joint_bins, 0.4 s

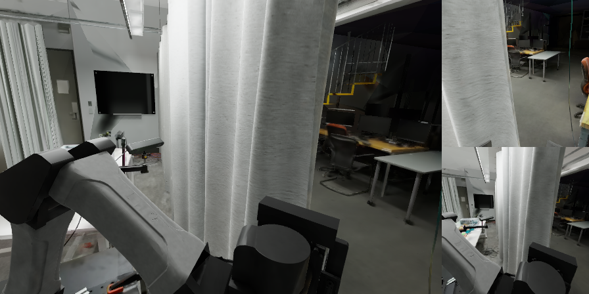R joints -48 111 74 36 -73 0, 435 -239 256, 90 43 0, 43 -90 -3, 71. Camera 134 -440 534, 51 83 -25, 86 -52 3

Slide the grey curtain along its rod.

128 128 128 128 128 128 247
